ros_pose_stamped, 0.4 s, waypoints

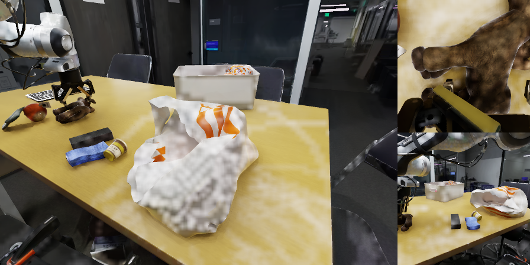R 598 523 51, 5 13 -99, 93 -36 0, 83. Camera 70 -296 333, 81 37 -46, 41 -91 -1
pose: {position: {x: 0.5978, y: 0.5227, z: 0.0512}, orientation: {x: -0.822, y: -0.565, z: -0.056, w: 0.038}}
gripper: {position: 0.0827}

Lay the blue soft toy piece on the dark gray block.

pose: {position: {x: 0.5692, y: 0.4780, z: 0.1346}, orientation: {x: -0.743, y: -0.667, z: -0.048, w: 0.033}}
gripper: {position: 0.0832}
